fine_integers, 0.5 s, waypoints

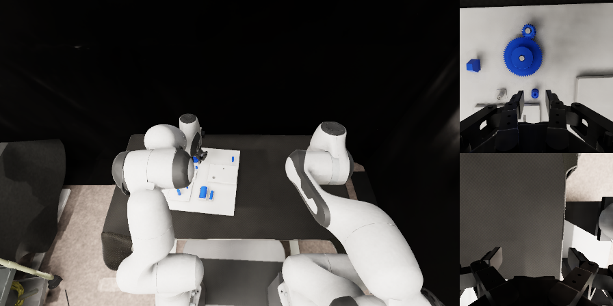R 320 -251 308, -3 1 -100, -100 1 3, 85. L 592 218 65, 0 1 -100, -11 -99 -1, 30. Camera -154 41 1202, 57 0 -82, 0 -100 0
32016,-25148,30815,21936,-22253,-386,8494,59185,21754,6482,-31292,1752,-68,2975

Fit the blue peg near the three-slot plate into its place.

32015,-25147,30813,21936,-22252,-387,8491,58377,21848,5827,-31376,1548,-92,2985
